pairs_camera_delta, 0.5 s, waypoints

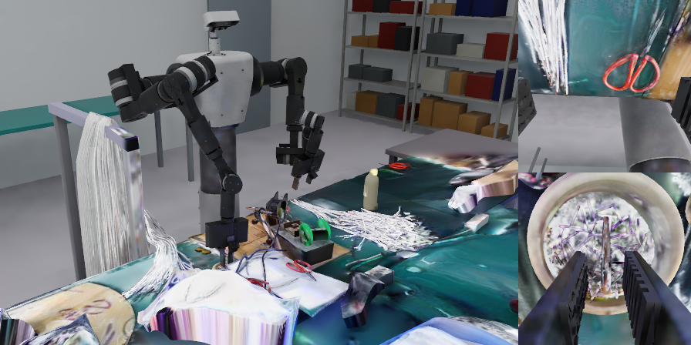R -108 297 1685, -3 98 20, -83 9 -55, 21. L 176 45 2084, -20 83 52, -70 25 -67, 80. Camera 894, 0 -94 -34

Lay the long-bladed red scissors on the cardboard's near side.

R: position x=+8 y=-67 z=-38 rotation rx=-1.3 ry=-4.4 rz=-1.8 grip=+1 | L: position x=+0 y=+0 z=+0 grip=+1
